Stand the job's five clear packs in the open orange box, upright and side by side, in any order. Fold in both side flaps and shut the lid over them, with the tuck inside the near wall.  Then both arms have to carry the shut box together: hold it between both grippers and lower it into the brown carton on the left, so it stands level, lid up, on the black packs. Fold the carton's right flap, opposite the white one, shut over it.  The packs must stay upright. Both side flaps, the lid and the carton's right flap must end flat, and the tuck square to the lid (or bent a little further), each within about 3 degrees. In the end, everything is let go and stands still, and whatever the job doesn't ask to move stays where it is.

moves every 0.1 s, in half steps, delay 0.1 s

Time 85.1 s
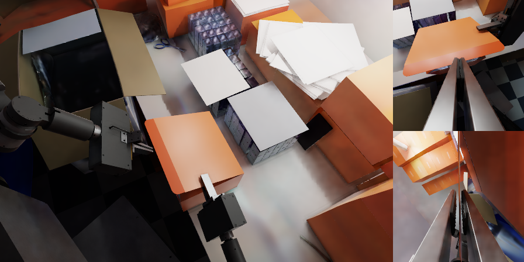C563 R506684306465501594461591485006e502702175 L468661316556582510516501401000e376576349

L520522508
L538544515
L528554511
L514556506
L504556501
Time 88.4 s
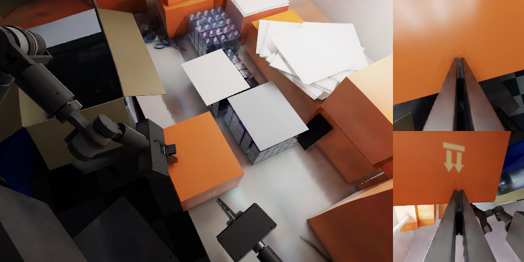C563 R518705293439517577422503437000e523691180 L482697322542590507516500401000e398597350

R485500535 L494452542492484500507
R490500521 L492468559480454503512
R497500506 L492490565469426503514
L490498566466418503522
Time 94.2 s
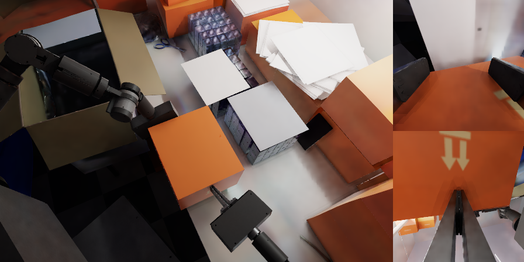C563 R513695300438518576423500437000e525689185 L473725359527596500590474536086e397612361

L504498493501508499500
R501494501 L507494493501508499500
R504490501 L510488493501510499500
R504484501 L510480496503510497500
R506478503 L511474497504510499500
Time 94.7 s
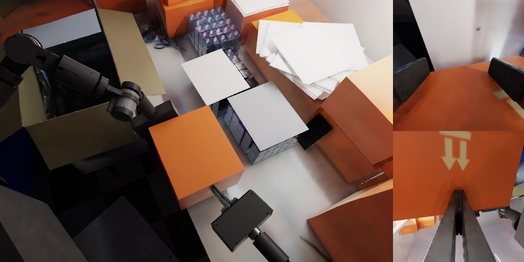C563 R513694300438519576423500437000e525689185 L473723359527596500590474535086e397612361

R507476504501500501500 L514470497503508500500
R503484503 L511482494501508499500
R500486503 L506482494503510500500
R501480504 L504474496504510499500
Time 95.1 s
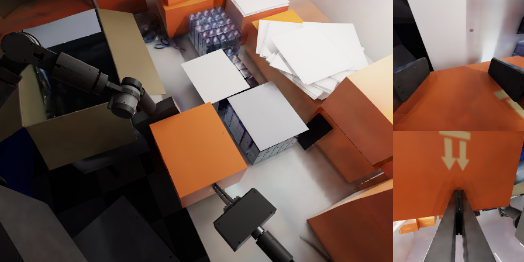C563 R514690300438518576423500437000e527688185 L475719360527596501590474535086e396610360

R500476506501502501500 L504470499504510499500
R499476504 L506470500504508499500
R499478504 L507472499504510499500
R497480506 L501472499503510500500
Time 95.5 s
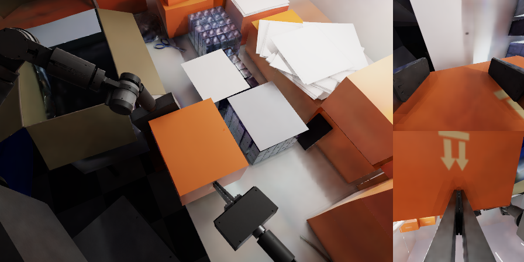C563 R515686300438518577422500437000e527687185 L475713361527596504590474534086e395606359

R494480506 L497472500504510501500
R492480506 L497472500506508500500
R492480506 L497472500504508499500
R493480507501500501500 L497474500503510500500
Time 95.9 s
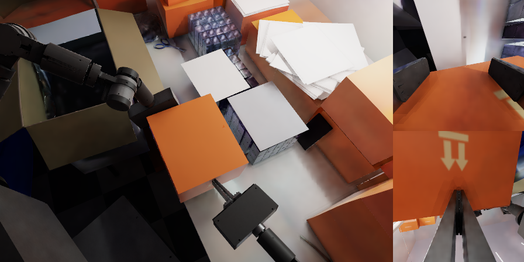C563 R513682301438518577422500437000e528686186 L473707363526597506591474533086e394603359

R490480507 L496476501504510501500
R487482507 L493476501506508500500
R486482509501502501500 L492474500504508499500
R486482509 L493474501503510500500
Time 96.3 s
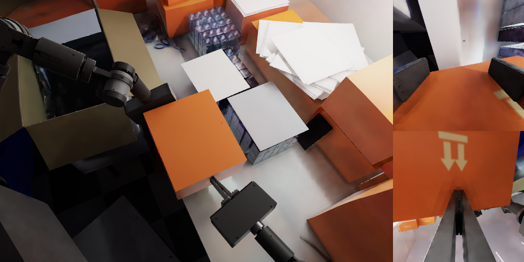C563 R512679302438517577422500438000e528686187 L471702364525597508591474533086e392599359

R487484507 L493476501504510501500
R484484507 L490478501506510500500
R483482509 L489476503504510499500
R483482509503500503500 L489476503503510500500
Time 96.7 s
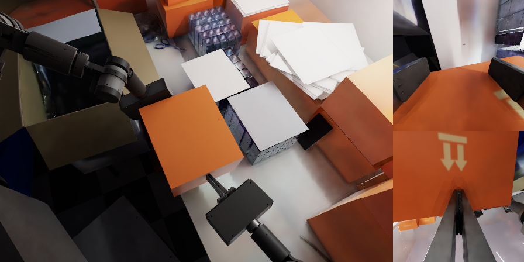C563 R509676303439517577422500438000e528686187 L468698366524597510591474532086e389595359

R483484509 L490478501504510501500
R483486509 L490478501504510501500
R483486509 L489478503503510500500
R482486510 L487480501503510500500
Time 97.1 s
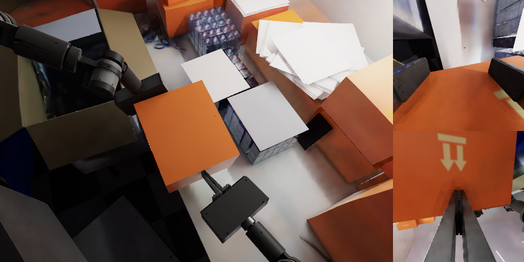C563 R505673304439516577422499438000e527686188 L465693368523597512592474531086e386592360

R482486510 L487480501504512501500
R480486509503502500500 L487480504504512501500
R482486510 L487480504504512501500
R482486510 L487480501504512501500
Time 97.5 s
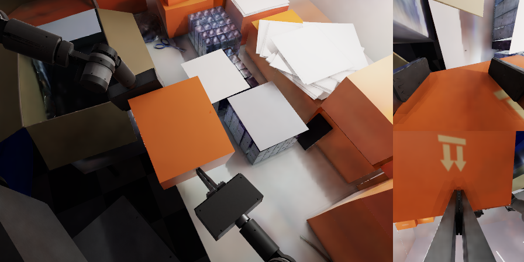C563 R501671306439515578421499438000e527687188 L461689370522597513592475529086e382590360

R480486509 L486480503503512500500
R479486510 L486482503503512500500
R479488510 L486482503504512501500
R480488509 L487480504504512501500
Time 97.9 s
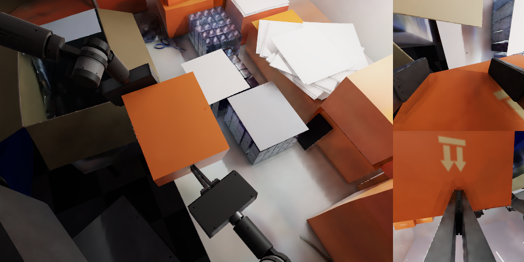C563 R498668307439515578421500438000e526687189 L457685372521597515593475526086e378587361

R480488511501502501500 L486482503504512501500
R479488510 L484482501504512501500
R477488511 L484482504504512501500
R479488513 L484482504504512501500
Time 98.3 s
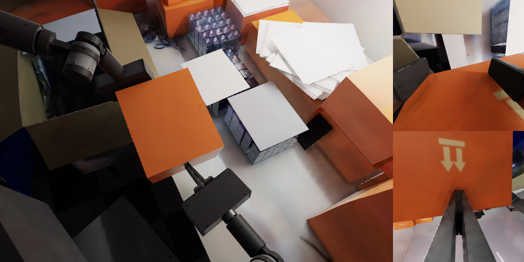C563 R494667308440515578421500439000e525687190 L453681374520596517594476524086e374585361

R477488511 L486484503503512500500
R477488511503500503500 L486484503503512500500
R477490511 L484482504504512501500
R476488513 L484482504504512501500
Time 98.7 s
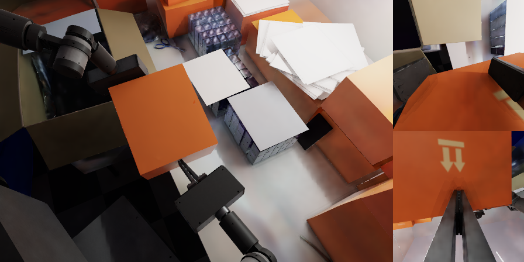C563 R489665310440514578421500439000e524688192 L449678376520596518595476521086e370583362

R476488513 L484484504503512503500
R477490511 L483484503503512503500
R477488511 L484484501504512501500
R476488513 L486484503504512501500
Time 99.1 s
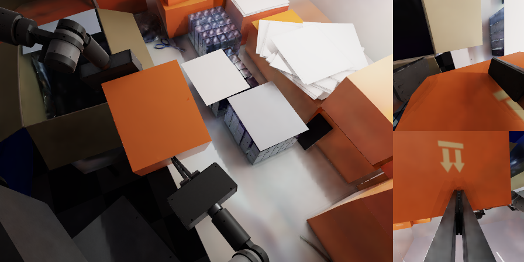C563 R485663311440514578421500439000e523688194 L444674378519596520596477519086e365582362

R475490514501502501500 L483484503503512503500
R476490516 L482486504503512503500
R477488514 L484486504503512500500
R476488516504500501500 L483486503504512501500
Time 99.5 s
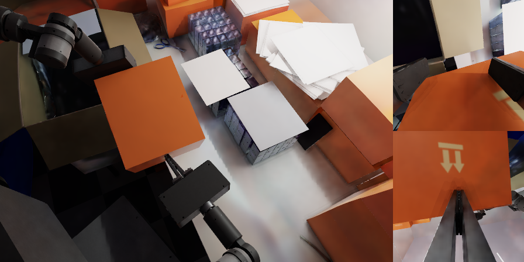C563 R480662312440514579420499440000e522688195 L440671380518596521596478516086e361580362

R475490514 L483484503503510503500e483490494
R473490516 L483484503503512503500
R475488514 L482486504503512503500
R476490516 L484486504503512503500
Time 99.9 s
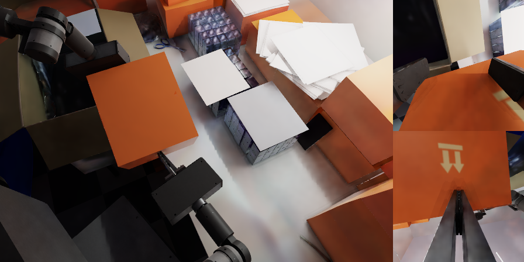C563 R475661314440513579420500440000e520689197 L435668382518596523597479514086e357579362

R476490516 L483486503503510503500
R473490516 L483486503503510503500
R473490516e479506518 L482486504504512501500
R475490517501502501500e476506518 L482488504504512501500
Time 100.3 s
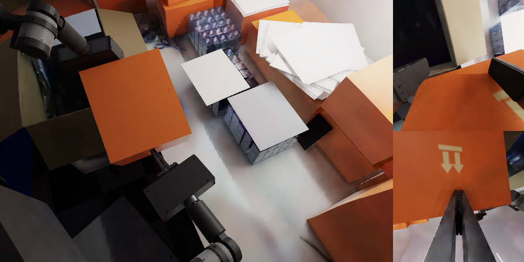C563 R471659315440513579420500440000e518689200 L431665384517595525597480512086e353578362

R475490517 L483488503503512503500
R475490517 L483486503503512503500
R473490518 L482488504503512503500
R473490518504500501500 L482488504503510503500
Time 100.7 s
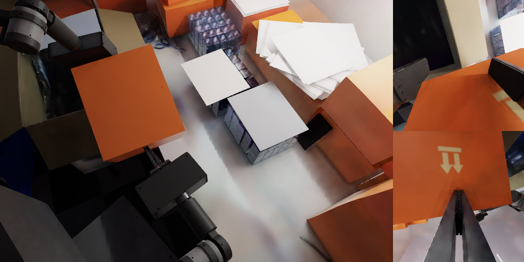C563 R466659317441513579420500440000e514690202 L426662386516595527598481509086e348578362

R472490517 L482486504503510503500
R472490517 L482488504503512503500
R473492518 L482488504503512503500
R475492517 L483488503503512503500
